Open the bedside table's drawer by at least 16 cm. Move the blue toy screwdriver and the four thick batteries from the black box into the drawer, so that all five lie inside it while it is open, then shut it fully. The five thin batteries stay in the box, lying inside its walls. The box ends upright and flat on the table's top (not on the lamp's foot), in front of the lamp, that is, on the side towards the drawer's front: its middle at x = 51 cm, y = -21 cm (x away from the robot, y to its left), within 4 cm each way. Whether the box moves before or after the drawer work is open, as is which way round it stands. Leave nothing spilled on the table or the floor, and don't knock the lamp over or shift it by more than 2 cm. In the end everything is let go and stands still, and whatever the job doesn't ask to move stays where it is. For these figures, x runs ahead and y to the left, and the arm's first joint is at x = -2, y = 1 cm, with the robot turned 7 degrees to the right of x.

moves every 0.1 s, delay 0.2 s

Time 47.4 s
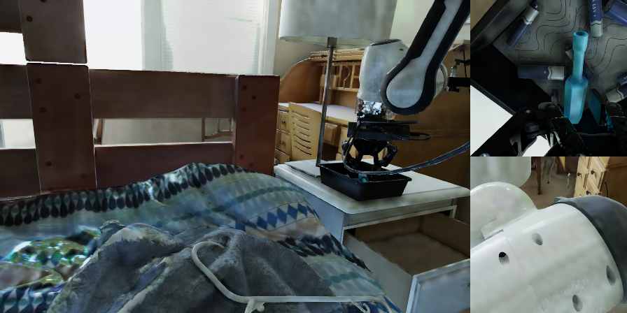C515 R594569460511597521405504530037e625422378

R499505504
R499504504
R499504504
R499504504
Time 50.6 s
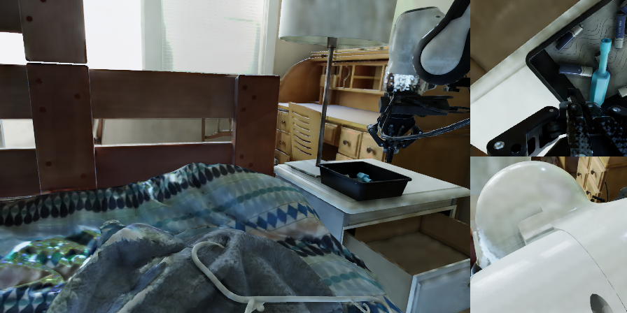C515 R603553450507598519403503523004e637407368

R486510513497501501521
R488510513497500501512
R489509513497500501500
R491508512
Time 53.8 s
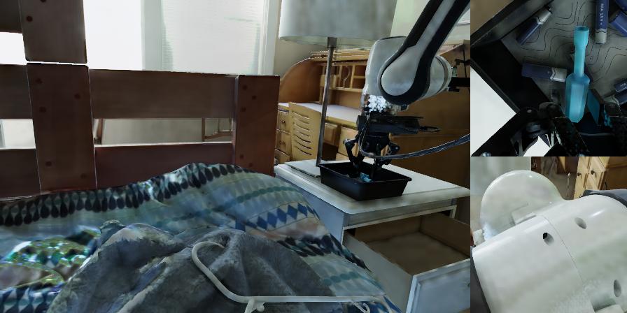C515 R593568459503599513402500518035e632420382

R497507505
R497508505
R498509505
R498507504
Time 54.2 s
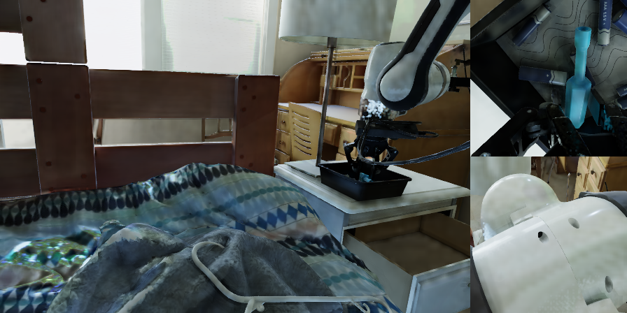C515 R593570459503599513402500518035e631422383

R498504504
R498502503
R498502503
R498502503
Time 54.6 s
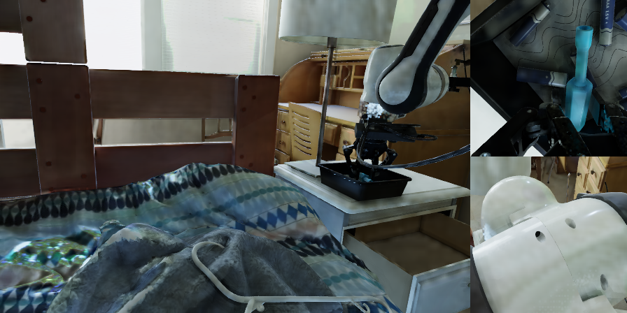C515 R593572459503599514402500518035e630423384

R498502503
R499502502
hold
R500502500500500500466
R501502499500500500466
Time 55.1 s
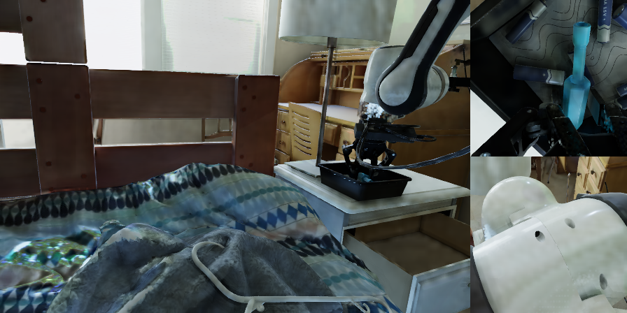C515 R592572460501599515402499517035e630423384

R501502498499500499469
R501502497499500499478
R501502497499500499478
R501502497499500499478
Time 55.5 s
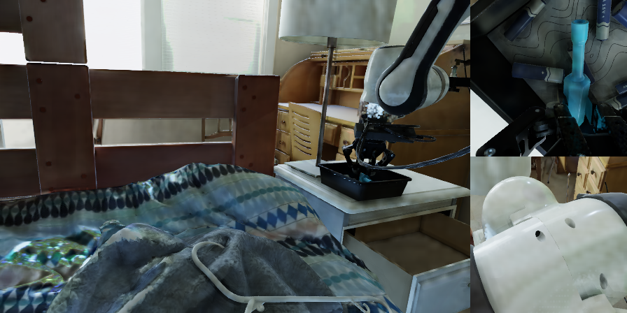C515 R592571461501599515402498517023e630423384

R501502497
R501502497
R501502497
R501502497
R501502497
R501502497
R501502497
R501502497
R501502497
R501499497
R501496496
R501492496
R501488495
R501483495
R501478494
R500478495
R500478497
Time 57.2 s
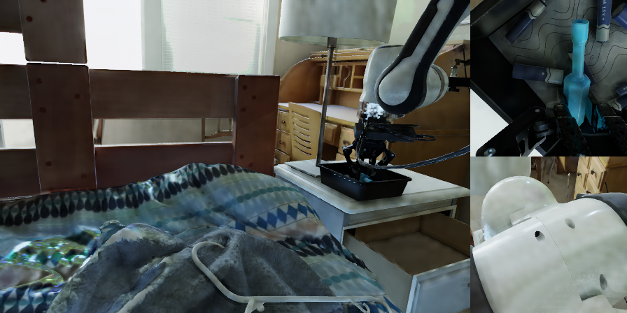C515 R592571460502599514401500517023e630423384

R501479499
R501479500
R502479500
R502481500
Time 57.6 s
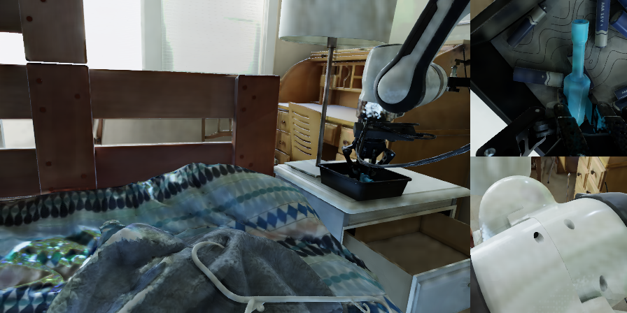C515 R592571459503599513401500517023e630422383

R502485500
R502491500
R502497500
R501502500
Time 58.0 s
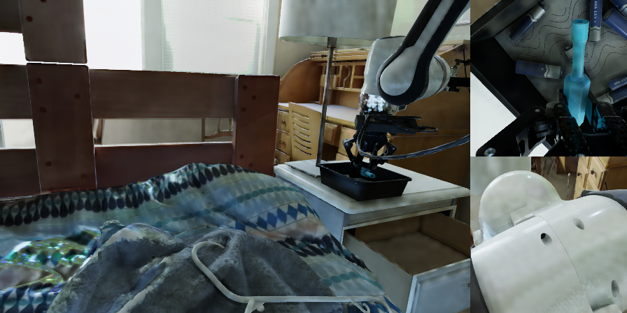C515 R592566459502599514402499517023e632420381

R500504501
R499504502
R498503503
R498503503
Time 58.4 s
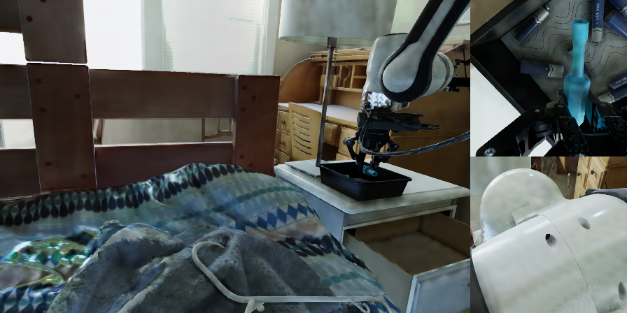C515 R593565458502599514402500518023e632419380

R498503503
R498503503
R498503503
R498502503
R498502504
R498501504
R498500504
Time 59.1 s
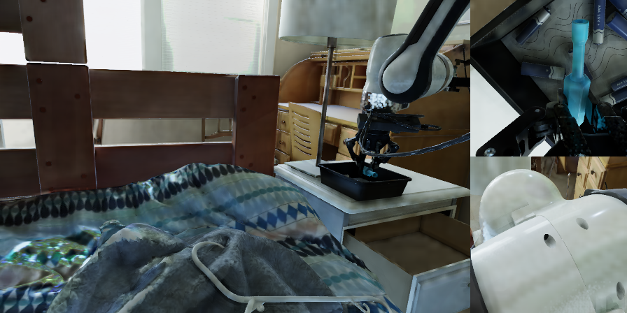C515 R593566458502599514402500517023e632419381

R498500503
hold
hold
hold
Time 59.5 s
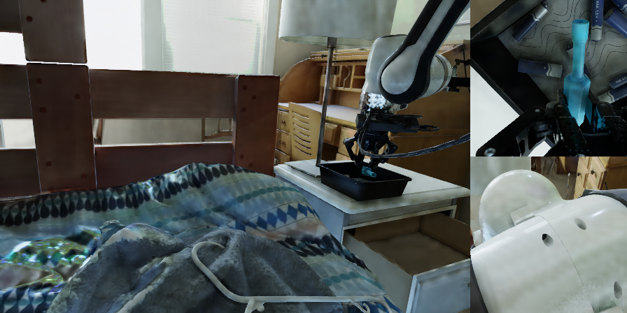C515 R592566459502599515402499517023e632419381

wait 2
R501486496
R501472494
R511466485500499500490
R522464475
R535471463497498500490
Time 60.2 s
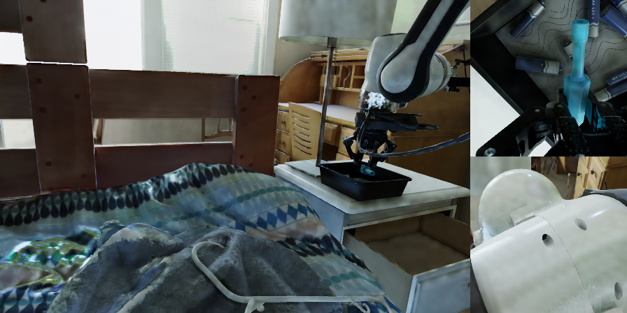C515 R591563460501599516401498517023e633418379

R544479456497497499490
R547484453497496500490
R547487454497495500490
R546488454498495501490
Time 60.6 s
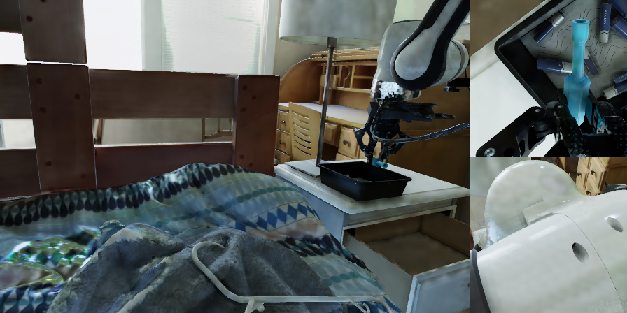C515 R600558453502599514401499516023e637411375

R545488456498495501490
R543487456498495501490
R542487456498495501490
R542488457499495501490
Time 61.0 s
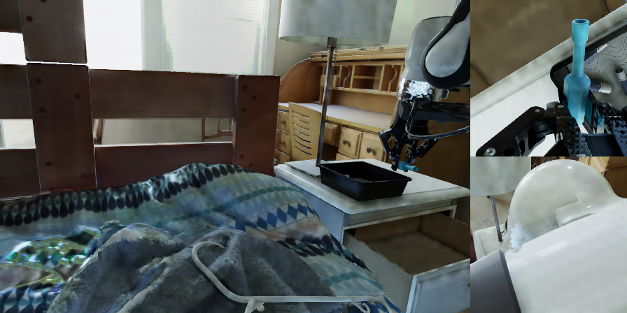C515 R612558444501599512401500513023e643406371

R542490457499495501490
R542496460499495501490
R542502463499495501490
R540512471499495501490
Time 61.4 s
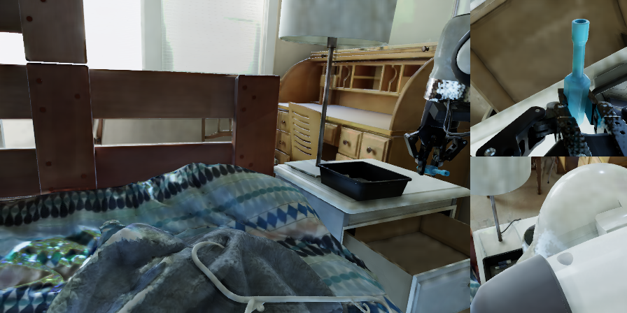C515 R623557434501599511401500510023e649403367

R537521477498495501490
R531529485498495502490
R525537491498495502490
R520544497498495501490
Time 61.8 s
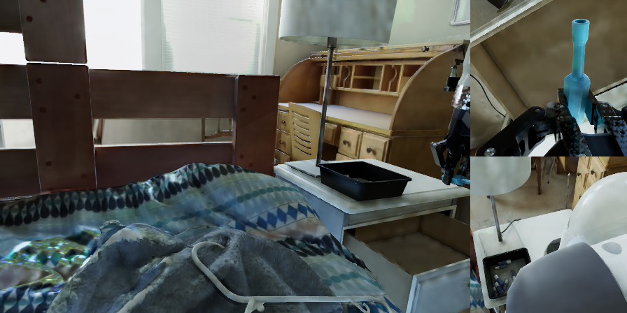C515 R635562428500600509400499507023e652403370

R516547500498496501490
R513549504498496501490
R512549507499496501490
R512550508499495502490
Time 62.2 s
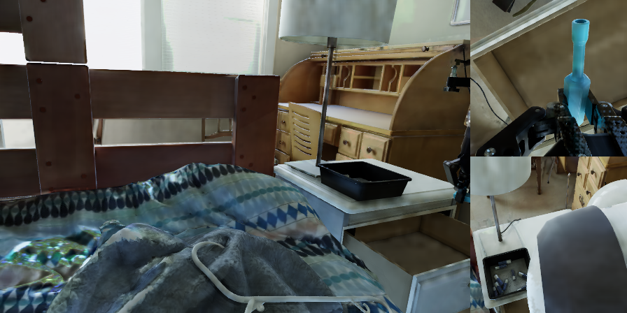C515 R642574428500600508400499504023e653410380

R512550509499495502490
R512549509498495502490
R512549509498495502490
R506550507499496502490
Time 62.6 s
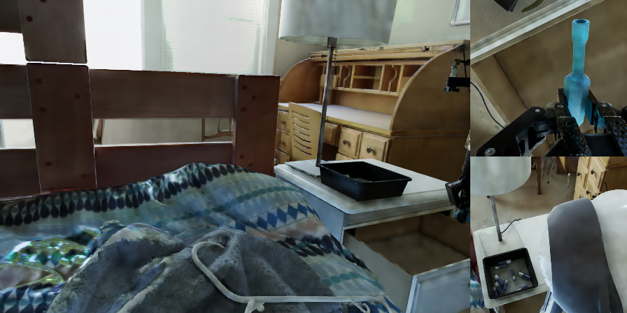C515 R647588429500600506400500502023e654422392

R500550505500496502490
R495537502500497502490
R493535501500497502490
R493530501500498502490
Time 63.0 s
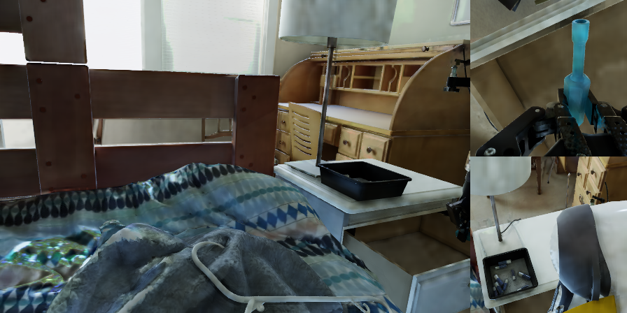C515 R651601431500600505400500500023e655433400

R493528501500498502490
R493523501500498502490
R493522499
R493519499
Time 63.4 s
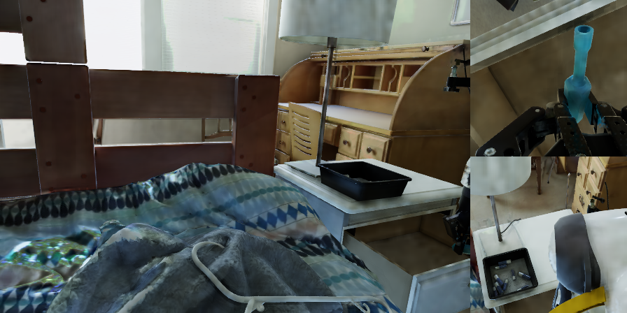C515 R651608431499600505400500499022e654441404

R493516499
R493513499
R493511499
R493510499
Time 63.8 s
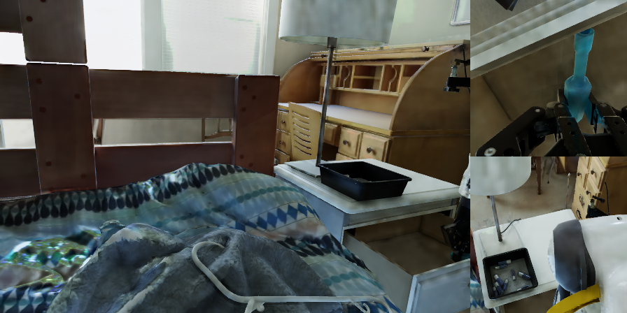C515 R651614431499600505400499499022e654447406

R493510499
R493508499
R493507498
R493507498
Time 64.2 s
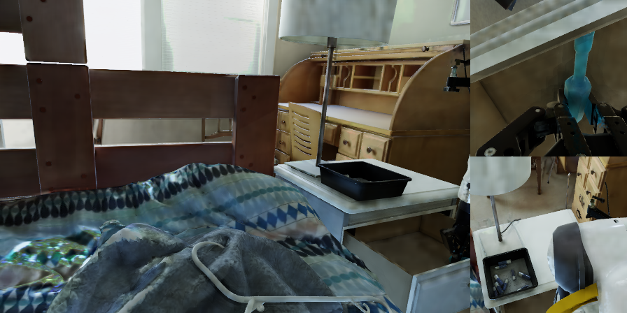C515 R650616431499600506400499499022e654449406

R493507498
R493507498
R493507498500498502514
R493507498500498502514
R493507498500498502514
R493506498500499502507
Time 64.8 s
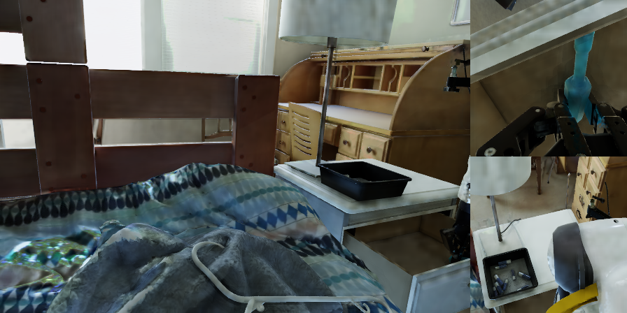C515 R650616431499600506400499499030e654449407

R494502499
R496499500
R497498500
R498498500
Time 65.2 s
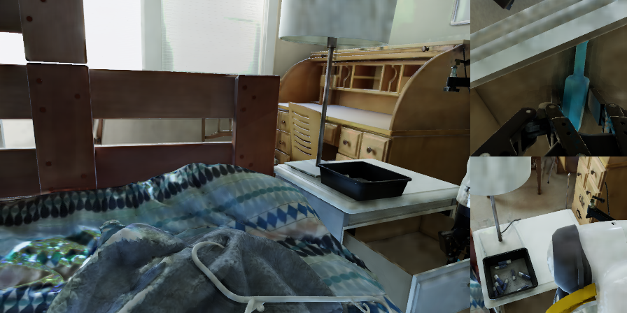C515 R649618431498600506400498498037e654451407

hold
hold
hold
hold
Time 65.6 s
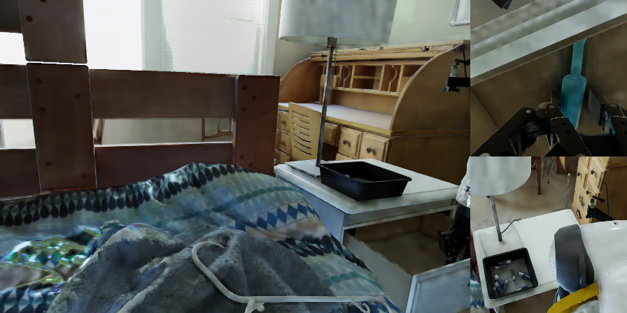C515 R649618431497600506400498498037e655450407

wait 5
R500475500
R501451500
R499429499499499500490
R499412494498498499490
R501426489497498498493
R493424481497493497500
